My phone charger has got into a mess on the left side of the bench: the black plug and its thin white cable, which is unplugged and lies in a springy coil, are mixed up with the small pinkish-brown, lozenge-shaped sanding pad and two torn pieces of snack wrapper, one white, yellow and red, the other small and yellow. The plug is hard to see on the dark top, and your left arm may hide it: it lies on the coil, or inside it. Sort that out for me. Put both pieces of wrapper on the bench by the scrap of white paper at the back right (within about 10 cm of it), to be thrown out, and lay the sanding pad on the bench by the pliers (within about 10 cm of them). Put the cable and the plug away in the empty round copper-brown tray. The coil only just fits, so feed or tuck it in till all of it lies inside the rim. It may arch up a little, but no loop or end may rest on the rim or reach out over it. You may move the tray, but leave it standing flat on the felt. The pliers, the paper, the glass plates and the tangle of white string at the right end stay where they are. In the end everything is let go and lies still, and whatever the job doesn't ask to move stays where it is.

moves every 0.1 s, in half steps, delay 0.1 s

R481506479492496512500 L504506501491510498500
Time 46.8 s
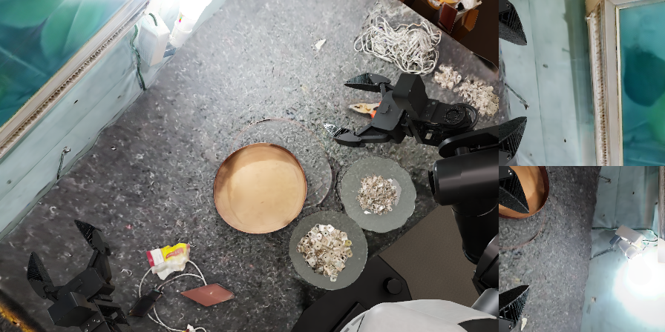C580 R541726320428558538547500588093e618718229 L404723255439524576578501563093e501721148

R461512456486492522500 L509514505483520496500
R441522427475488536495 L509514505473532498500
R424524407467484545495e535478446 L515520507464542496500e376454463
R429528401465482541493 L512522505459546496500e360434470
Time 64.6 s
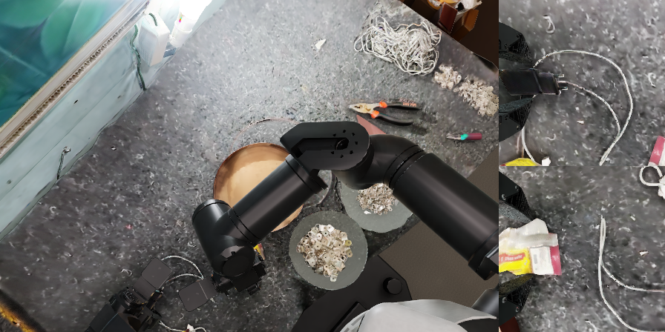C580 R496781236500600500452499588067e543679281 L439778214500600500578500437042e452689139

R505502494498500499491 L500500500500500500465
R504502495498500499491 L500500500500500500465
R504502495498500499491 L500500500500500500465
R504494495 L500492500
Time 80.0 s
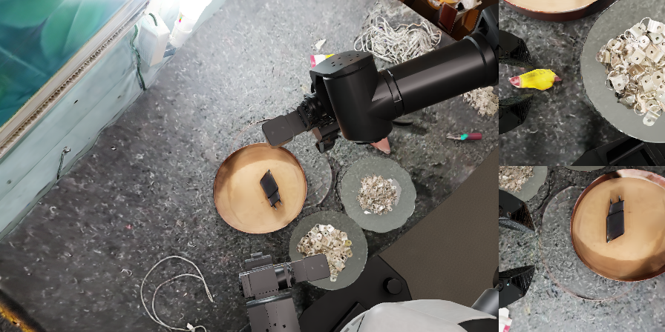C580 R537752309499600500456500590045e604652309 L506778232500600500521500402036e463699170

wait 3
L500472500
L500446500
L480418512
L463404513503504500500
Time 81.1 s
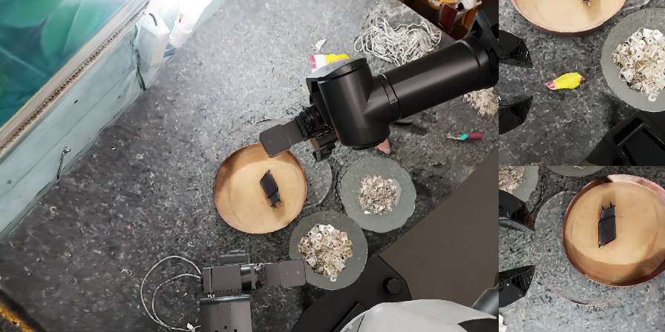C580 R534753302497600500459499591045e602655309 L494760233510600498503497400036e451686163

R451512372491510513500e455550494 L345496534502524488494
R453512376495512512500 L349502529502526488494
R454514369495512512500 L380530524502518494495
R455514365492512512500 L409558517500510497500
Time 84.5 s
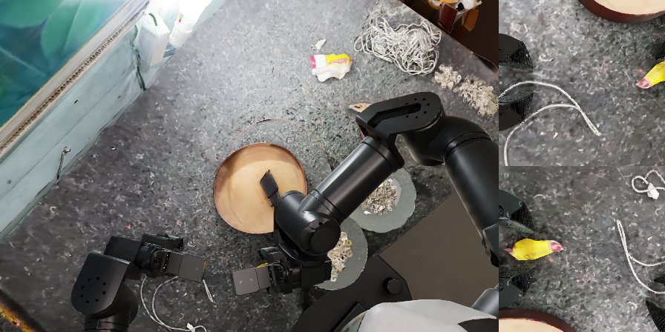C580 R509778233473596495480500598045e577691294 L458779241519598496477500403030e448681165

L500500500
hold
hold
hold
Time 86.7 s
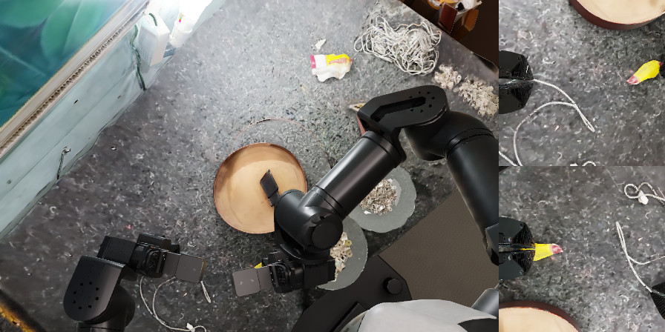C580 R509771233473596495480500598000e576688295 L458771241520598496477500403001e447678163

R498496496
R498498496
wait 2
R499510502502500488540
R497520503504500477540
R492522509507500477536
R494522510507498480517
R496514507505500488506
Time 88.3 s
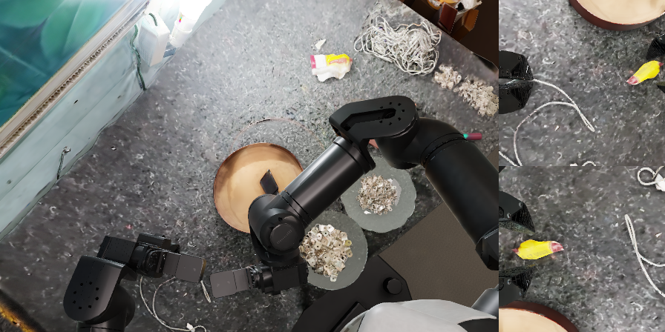C580 R509775234490599498480500598043e564687291 L458771241520598496477500403001e446678163

R506512500
R506510500498502499500
R504510501
R505510504500504500500
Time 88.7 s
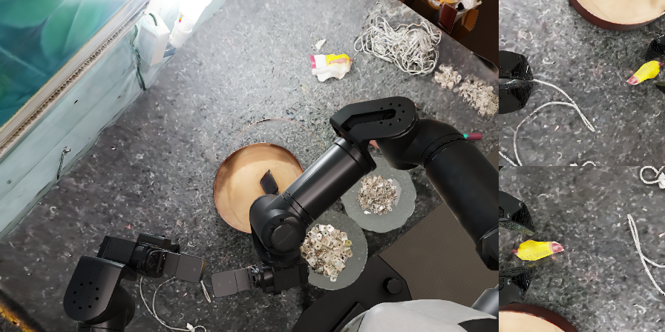C580 R509777234490599498480500598043e565688291 L458771241520598496477500403001e446678163

R506512502
R506512500
R504510498
R503510500
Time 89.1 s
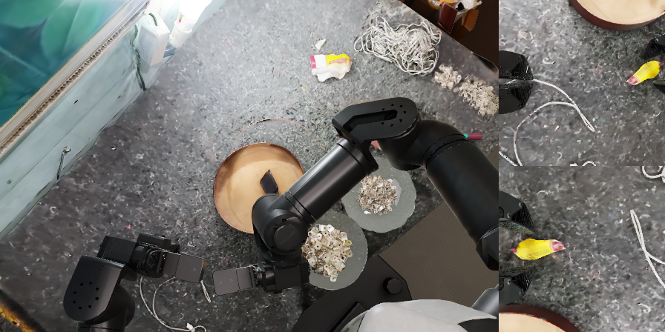C580 R510778234490599498482500598043e566689291 L458771241520598496477500403001e446678163

R501512498
R501512498
R501510498
R501510498
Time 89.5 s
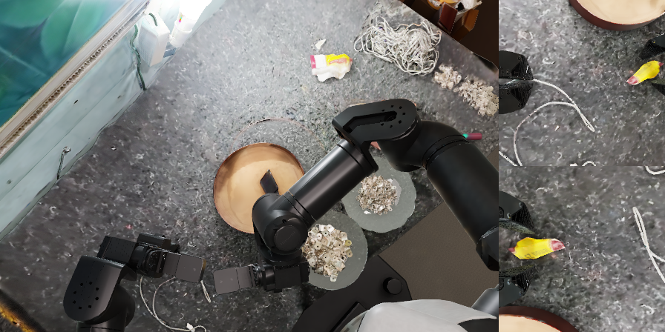C580 R510780234490599498482500598043e566689291 L458771241520598496477500403001e446678163

R500500500
R500500500
hold
hold
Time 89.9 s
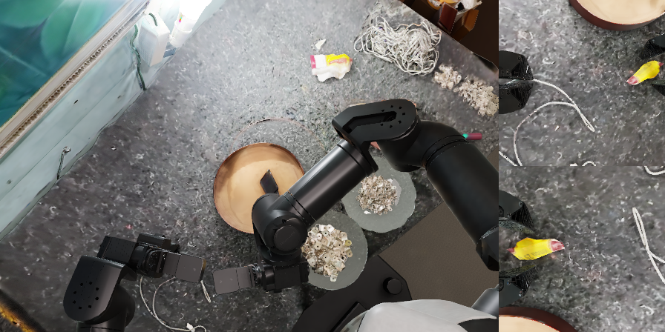C580 R510780234490599498482500598044e566689291 L458771241520598496477500403001e446678163

R500498500
R500496500
R500498500500500500460
R498498499499500502460
R498498499499500502467
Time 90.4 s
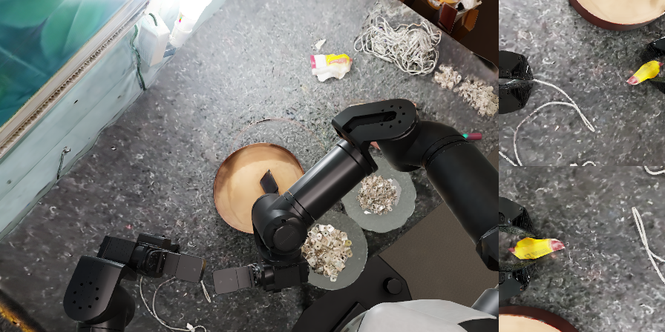C580 R510780234490599498482500598030e566689291 L458771241520598496477500403001e446678163

R500500500500500500474
R500500500500500500474
R500500500500500500474
R501494498
R501486498
R500452500
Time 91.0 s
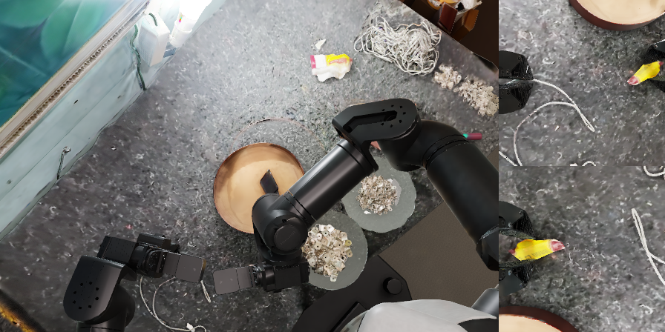C580 R510779234490599498482500598027e566689291 L458771241520598496477500403001e446678163

R496422505
R492446504
R493482505
hold
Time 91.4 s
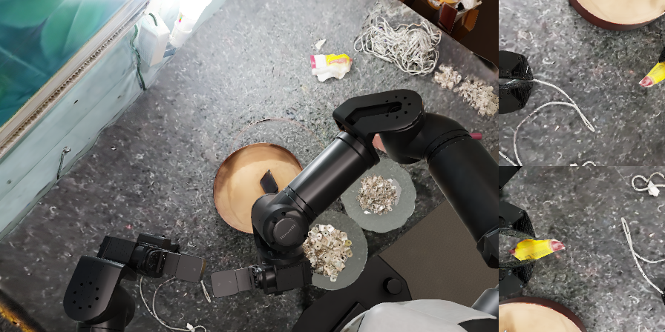C580 R510769234490599498482500598027e565685294 L458771241520598496477500403001e446678163

hold
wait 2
R503484521 L500480500497492497499
R506466539502504501490 L500458500495484493499
R506454576502510504490 L496432505495476490499
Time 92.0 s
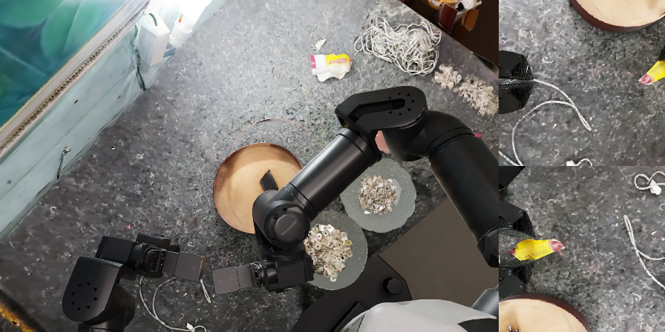C580 R511767237490599498482500598027e568683295 L458768241522597494481499402001e446678162

R511450601499510504490 L495416503495472488499
R513468627502512504490 L495394506494464485499
R514484632502512504490 L495380503490458484499
R518496636502512504490 L493370505490456481499
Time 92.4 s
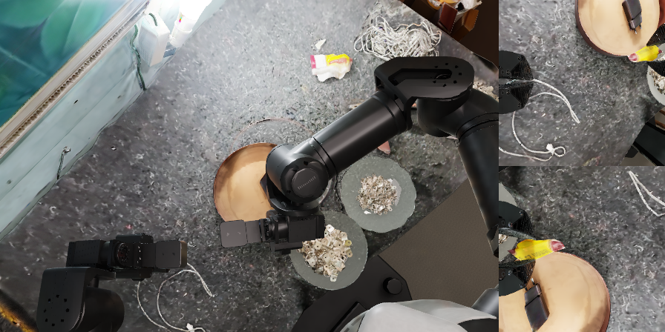C580 R514759258488599498489500599027e580675303 L458750240534594495505493400001e444673159

R516496639502514504490 L494366508490454481499
R517496635500512503490 L502370510491452482499
R515496636502512504490 L515372513493454484499
R517496638502514504490 L528384513502452491499
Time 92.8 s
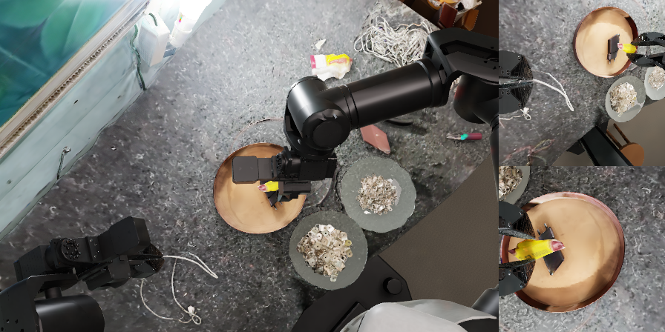C580 R518759285485599499496500600027e593669307 L459723241548588501538481409001e441665156

R520496635502514504490 L537392518510450501499e491452474
R518496636502512504490 L547404522510450503499e493462489
R521498636502512501490 L550410527510450506499
R521498636502512501490 L554428541506452508499
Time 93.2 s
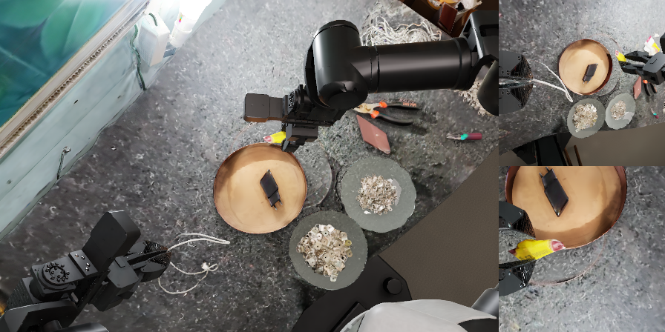C580 R521759313482598501505500600027e600664308 L466702245544587524570483431001e440657154

R521498633502512504490 L554444551502454507499
R524500636503514503490 L542456559494452513499
R525500634502512501490 L534458568486438517499e521338578
R522500632502512501490 L542458580480426520499e540314592
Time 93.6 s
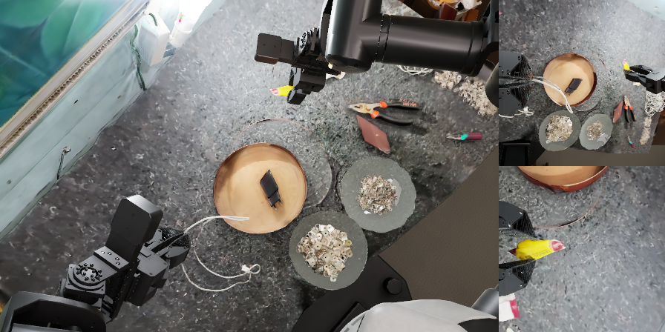C580 R525759341480598503513500599027e600661309 L474696253535587534584486448001e440649163

R521500633502512501490 L538454598476412525499e561300607
R522504626500512503490 L523456603471400528499e580306615
R523508619502512501490e434522494 L503462608468392531499e597318621
R518538578501508498490e432540487 L481470597466394534499e602344615
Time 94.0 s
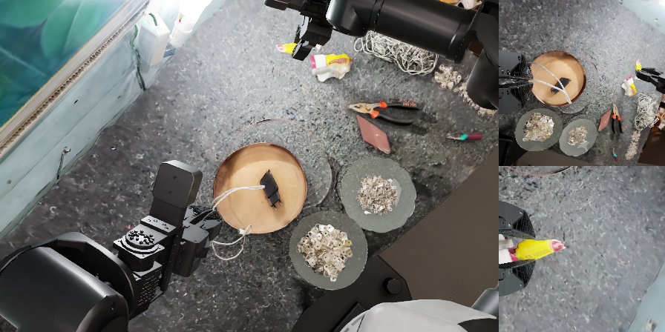C580 R529759367478597505520500598027e592661309 L487694263528589536592486464001e444632174

R506570536 L464482582466402534499e601376604
R506580508 L458490559473424529499e583414581
R509570502 L466498537481452523499e558452555
R507556498 L484504515494484510499
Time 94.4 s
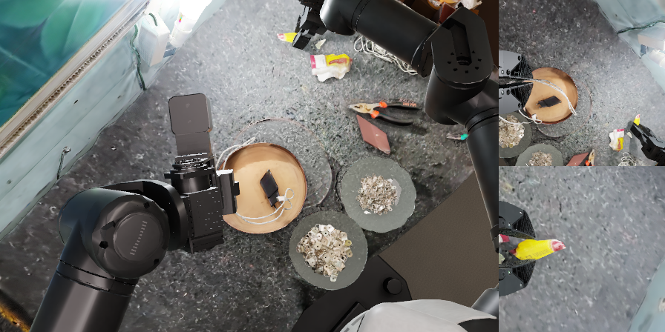C580 R530770376478597506522499598027e578669305 L486690276500596527599497512001e457615188

R504544495 L495504503
R507524498498502499514
R507510498498502499511 L497502500
R504502501500502500508e507500504
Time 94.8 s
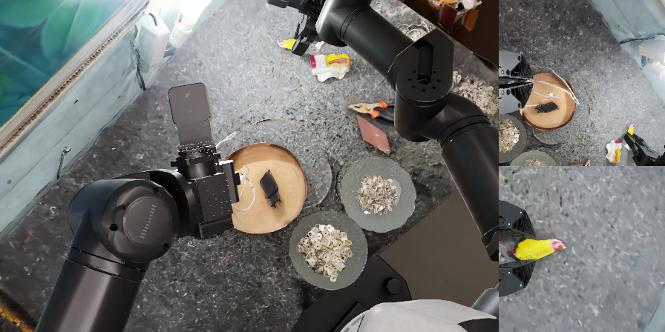C580 R531777376478597505523500597031e569675300 L485690277496597526599499516001e459613191

Re512498505
R489502491
R498502496
R506502500
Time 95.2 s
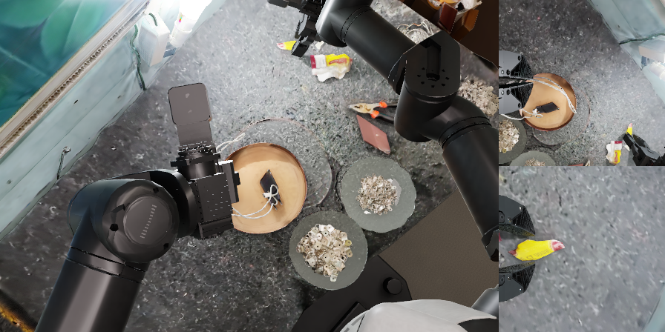C580 R530777375478597505523500597036e570675301 L485690277496597526599500516001e459613191

hold
Re496498499
Re493496499
R508498506
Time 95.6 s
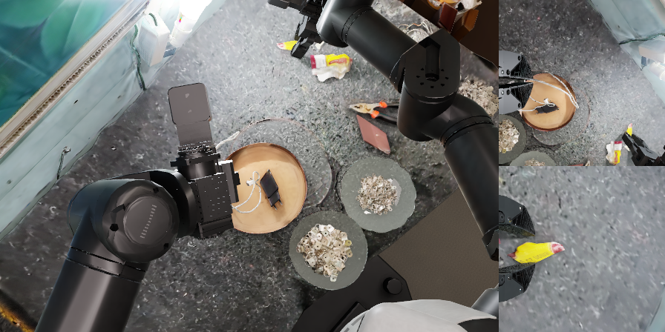C580 R530778375477597505524501597036e570675301 L484690277496597526599500516001e459613191

R508498506
R497498503
R493500499
R499498502
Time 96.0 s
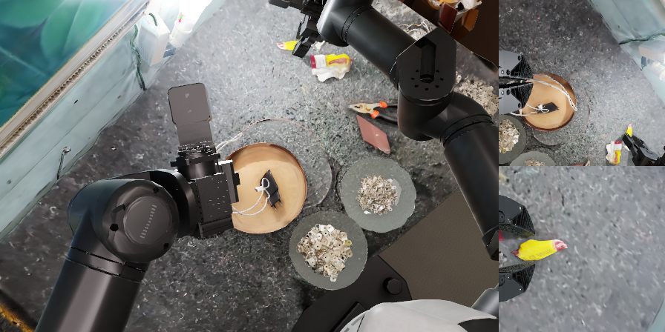C580 R531777375478597505523500597036e570675301 L484690277496597526599500516001e459613191

hold
R502498504
hold
hold
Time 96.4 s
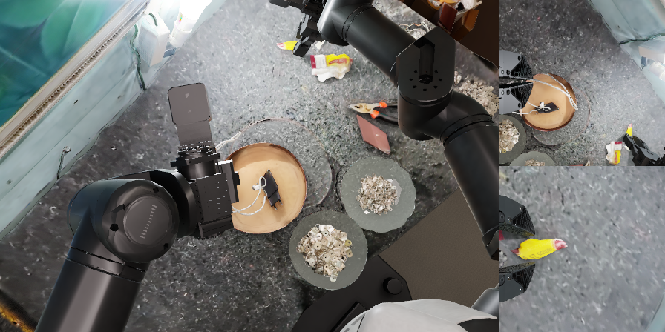C580 R531777376478597506524500597036e570674301 L484690277496597526599500516001e459613191

hold
hold
hold
R498474499 L494520510
R498448499 L486540520
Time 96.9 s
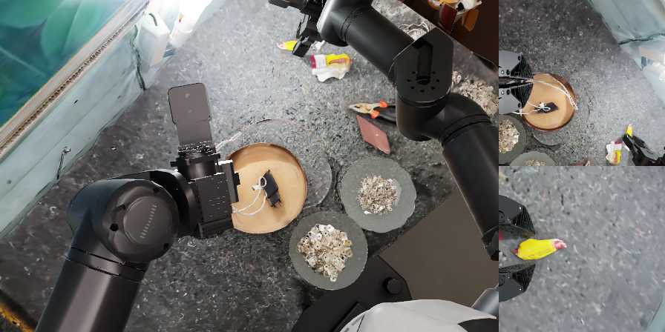C580 R531777375478597505524500597036e571673302 L484691278495596526599500516001e459614192

R511410509 L488556524
R519394511 L488558524
R547404524 L488558524
R569424530 L488558524e497558529
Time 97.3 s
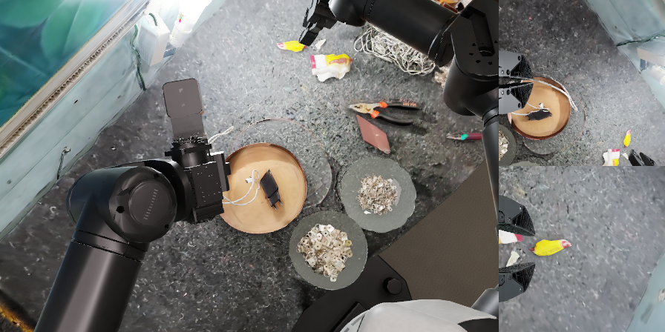C580 R535760376478597505523500597036e586663308 L480700283495596527599501516001e459620196

R569454527 L489560525e498562527
R550472521 L494560526
R522488508 L496558523
R509496505 L494558519
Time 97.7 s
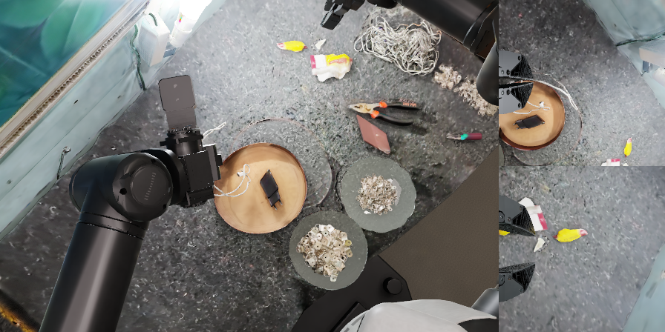C580 R546751381478597505523500597036e596658309 L476712288495596526599501516001e459630201

L502562504
L508566491e490552499
L524568465e471556478
L537566444
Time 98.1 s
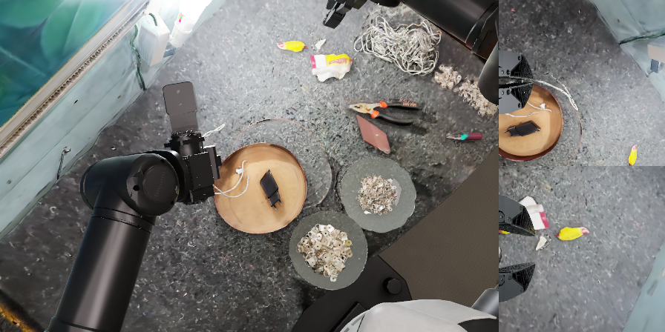C580 R546751381478597505524500597036e596658309 L476724289494596526599502517001e459638202

L533578455
L525592474
L523600485
L523602488e509576505
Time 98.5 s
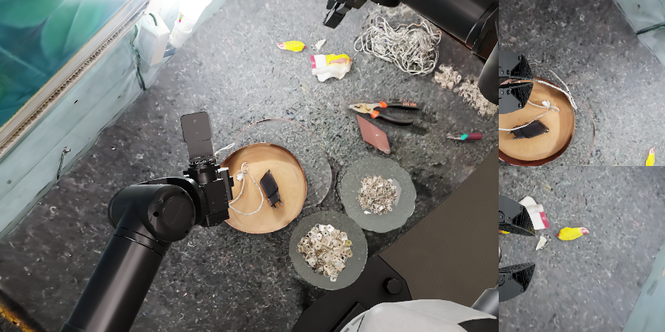C580 R546751381478597505523500597036e596658309 L480739283495596527599501517001e455648198

L526602491e513580506
L531600492
L531598495
L528600492
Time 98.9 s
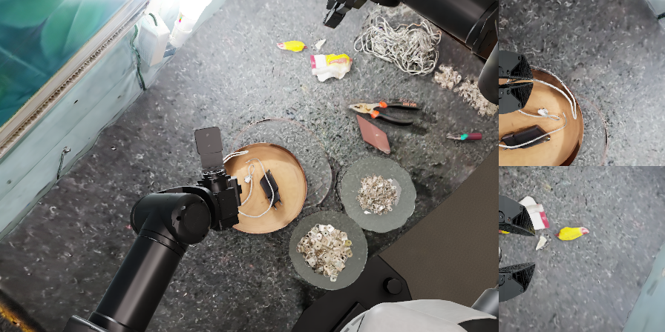C580 R546751381478597505523500597036e596658309 L484759282495596527599501516001e457662199

L532590487
L534580487e527564502
L543550487e521554497
L555526484
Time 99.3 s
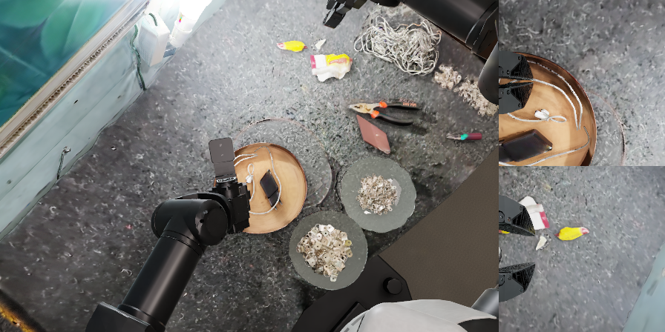C580 R546751381478597505523500597036e596658309 L489775281494596526599501516001e462672200

L555506491
L552504489
L532502490
L518502494
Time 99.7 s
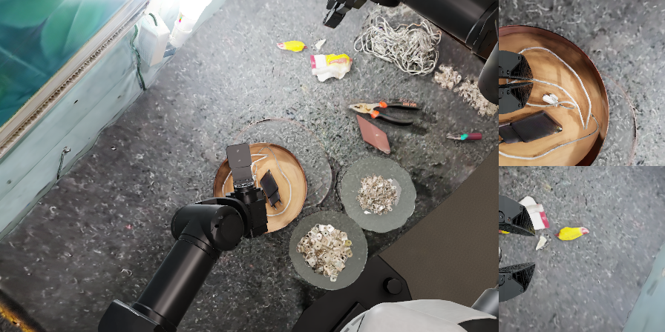C580 R546751381478597505523500597036e596658309 L497777279495596526599501516001e463676200

L507502498e503512497
L504502498
L503504497
L500504497
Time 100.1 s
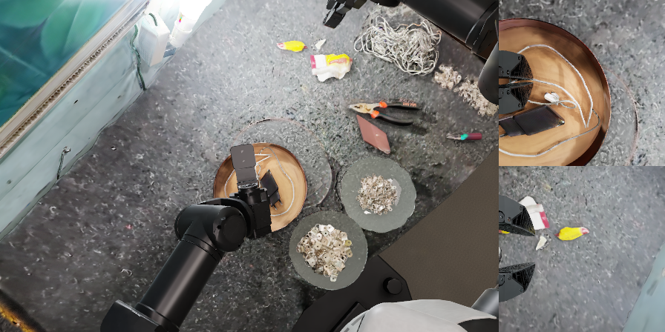C580 R546751381478597505523500597036e596658309 L498777279495596526599500516001e464677199

hold
hold
hold
hold
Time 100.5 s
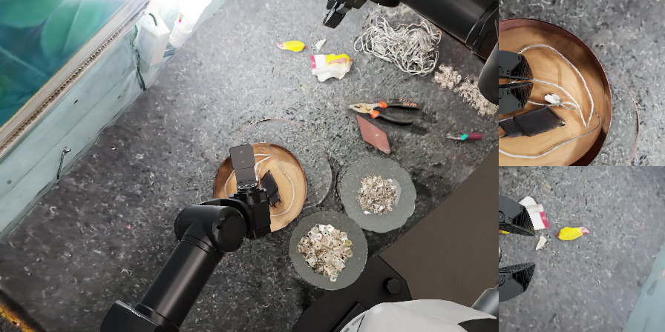C580 R546751381478597505523500597036e596658309 L498777278496597526599500516001e464678199

hold
L500500500500500500517
L500500500499500502517
L500500500499500502514
L504498501500500500506
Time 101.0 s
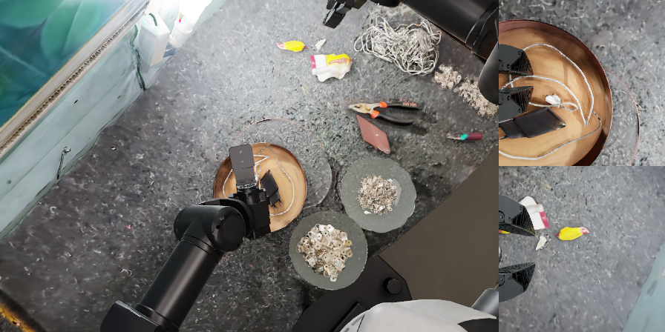C580 R546751381478597505523500597036e596658309 L498777278495597525599500517013e464678199

L503498500
hold
hold
hold
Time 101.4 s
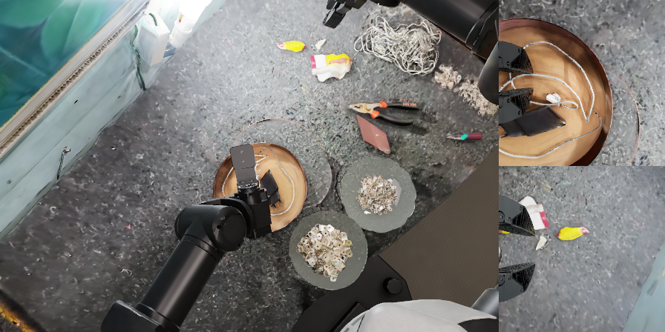C580 R546751381478597505523500597036e596658309 L499777278495597525599500516018e464678199

L499476502
L499454502
L480422499
L465402492503498503500
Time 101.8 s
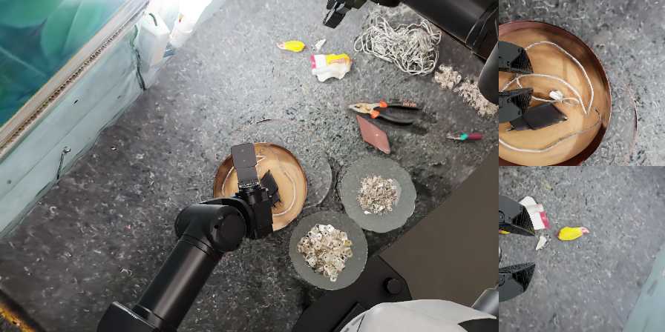C580 R546751381478597505523500597036e596658309 L499772277496597524599500517018e462676198

L433412477506492502517e445476441
L413430463509488502516e441486418
L405450454507486501523
L415462454506488500515
